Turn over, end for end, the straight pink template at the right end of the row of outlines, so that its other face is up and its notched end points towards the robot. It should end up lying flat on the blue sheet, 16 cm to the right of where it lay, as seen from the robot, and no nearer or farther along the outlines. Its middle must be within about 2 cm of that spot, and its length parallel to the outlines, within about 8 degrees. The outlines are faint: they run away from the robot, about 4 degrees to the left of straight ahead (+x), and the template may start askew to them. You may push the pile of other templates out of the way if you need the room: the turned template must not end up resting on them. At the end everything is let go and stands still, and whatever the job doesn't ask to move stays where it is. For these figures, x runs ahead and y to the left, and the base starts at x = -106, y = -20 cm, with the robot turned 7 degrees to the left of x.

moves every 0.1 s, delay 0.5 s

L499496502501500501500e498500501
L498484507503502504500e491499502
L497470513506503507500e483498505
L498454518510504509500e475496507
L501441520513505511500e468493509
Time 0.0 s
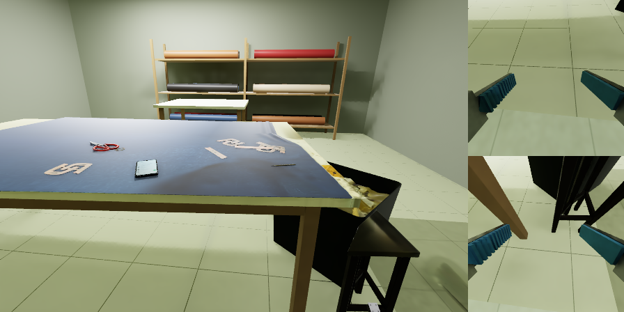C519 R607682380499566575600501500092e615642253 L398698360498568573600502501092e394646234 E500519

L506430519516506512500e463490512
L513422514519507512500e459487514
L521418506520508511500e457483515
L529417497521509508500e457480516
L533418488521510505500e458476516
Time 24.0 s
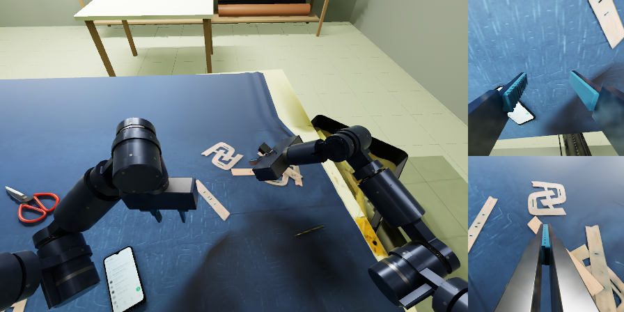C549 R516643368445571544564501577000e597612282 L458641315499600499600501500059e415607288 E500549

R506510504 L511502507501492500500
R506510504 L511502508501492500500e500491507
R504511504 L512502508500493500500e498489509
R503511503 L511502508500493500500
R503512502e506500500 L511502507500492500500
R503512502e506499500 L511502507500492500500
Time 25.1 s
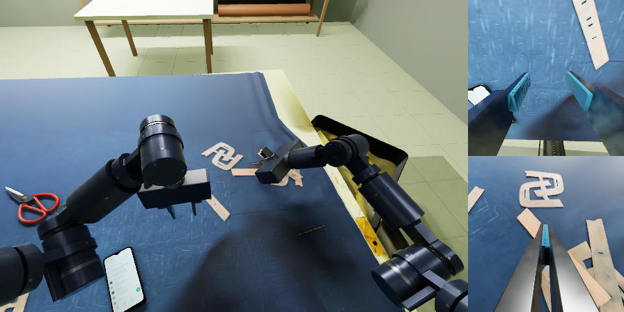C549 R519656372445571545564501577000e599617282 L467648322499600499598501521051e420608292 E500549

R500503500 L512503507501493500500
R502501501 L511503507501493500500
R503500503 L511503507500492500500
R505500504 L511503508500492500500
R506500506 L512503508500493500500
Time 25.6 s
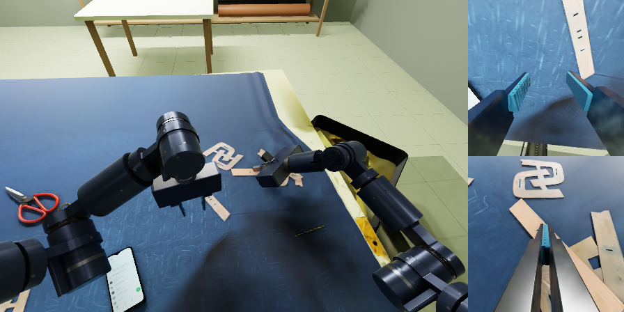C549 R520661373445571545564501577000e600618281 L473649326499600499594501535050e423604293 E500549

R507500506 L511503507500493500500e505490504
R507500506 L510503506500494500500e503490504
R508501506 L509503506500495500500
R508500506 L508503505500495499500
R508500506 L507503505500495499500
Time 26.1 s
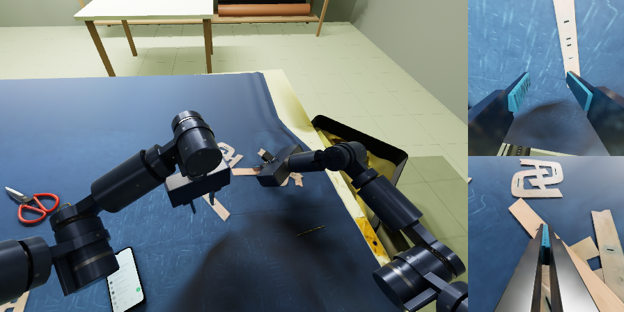C549 R521661374445571544563501577000e600618282 L479652330499600499588501548050e428601294 E500549

R508501506 L506503504500495500500
R507501506 L506502504501496500500
R507500506 L506502504501497500500
R508500506 L505503503500497500500e501492504
R508501506 L504503503e500492504
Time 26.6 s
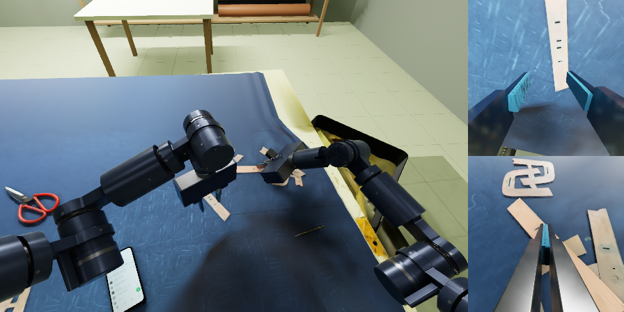C549 R524661377445571545563501577000e601616283 L484654333499600499582501557050e432597295 E500549

R505496504 L503502503500498500500
R502491501 L503502502
R500489500 L503502501500498500500
R499490499 L502502501
R500491499 L501502501
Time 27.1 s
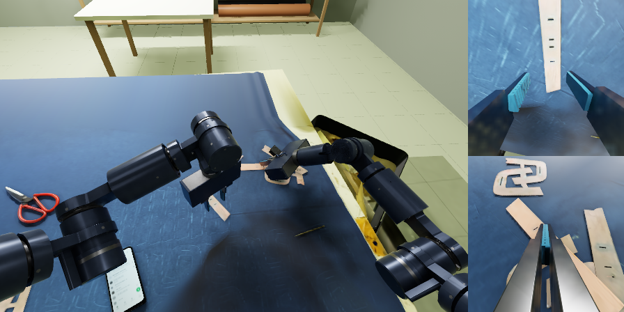C549 R528661380445570545563501577000e602615285 L487655335500600500578500563050e434594295 E500549

R500492498 L501501501
R499492498 L501501501500499500500
R499493499
R499494499 L501501501
R499495498
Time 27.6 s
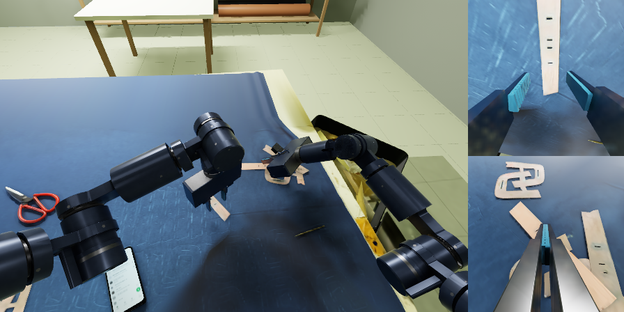C549 R529658380445571544564502577000e603614285 L488657335499600499576501565050e435593295 E500549

R499495498
R500495499 L500500500
R500496499 L500501500
R499496499
R499497499
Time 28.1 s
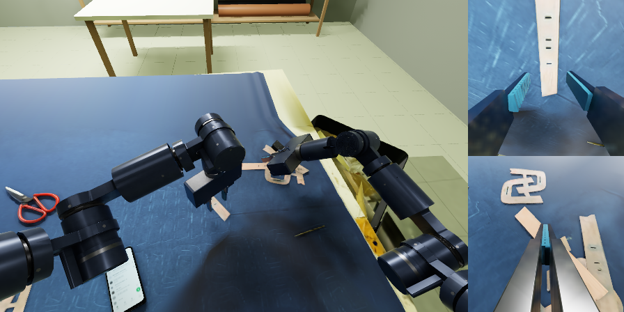C549 R529655379445571544564502577000e603614286 L488658336499600499575501566050e435593295 E500549

R500498499 Le497497503
L501501500e497497503
L500502501500499500500
L500502500
L500502500
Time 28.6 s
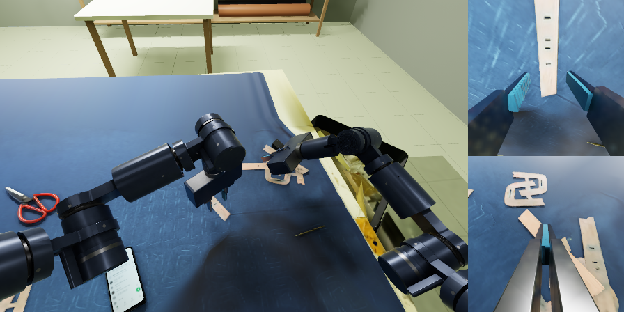C549 R528653379445571544564502577000e603614286 L488658336500600499575501566050e435593295 E500549

L500502500
L500503499
L500503499
L501502500
L501502500
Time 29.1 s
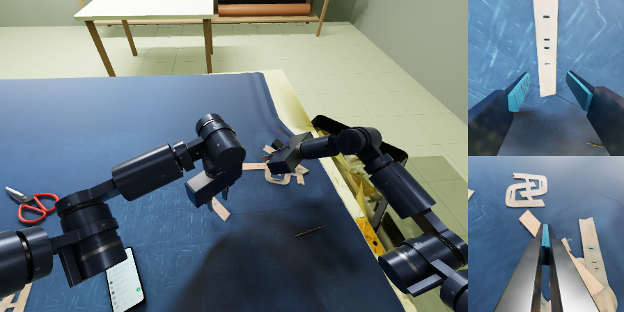C549 R528652378445571544564501577000e604614286 L489658336500600500575500566050e435592296 E500549

L500502500
L500502500
L500503500
hold
hold
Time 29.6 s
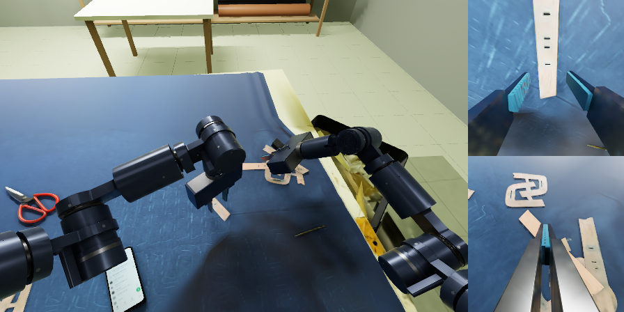C549 R528652378445571544564501577000e604614286 L489660336500600499575501567050e435593295 E500549

hold
hold
hold
hold
hold
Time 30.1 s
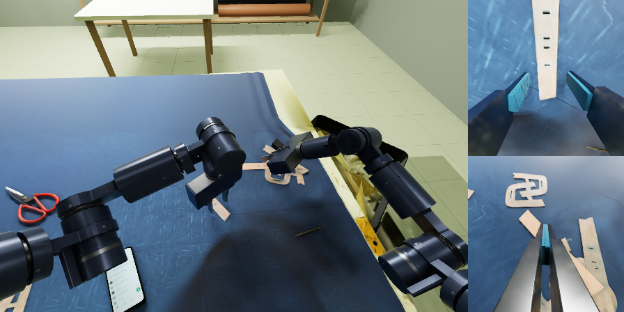C549 R528652378445571544564501577000e604614286 L489661336500600500575500567050e435593295 E500549

R500499500501500499540 L500502499500500500483
R500499500501500499540 L500505499500501500483
R500500500500500500540 L499505500500501500494
R500500500500500500519 L500504500
R500499500500500500505 L500504500
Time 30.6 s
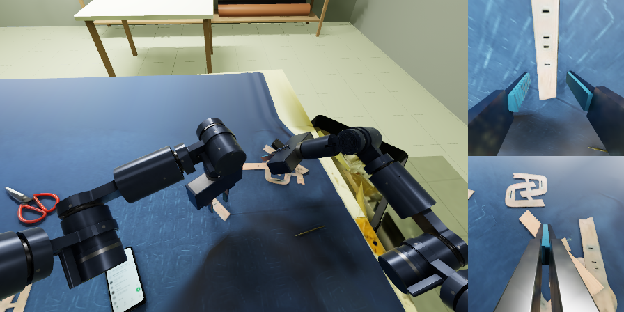C549 R528652378445571544564501577000e604614286 L489661336500600500575500566050e435593295 E500549

L500503500
R499498495 L500501500500500500487
R499497489500499501500 L500500499500500500487
R499496487 L500500500500500500493
R499497487500498501500
